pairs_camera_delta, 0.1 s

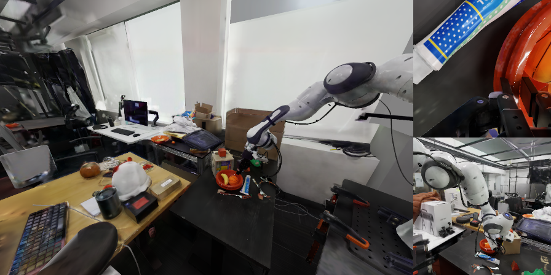R 221 240 873, -39 91 12, -77 -25 -59, 17. Camera 616, 1 -93 -37

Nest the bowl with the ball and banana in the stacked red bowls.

position x=-1 y=+1 z=+3 rotation rx=-0.7 ry=+1.0 rz=+0.6 grip=-16
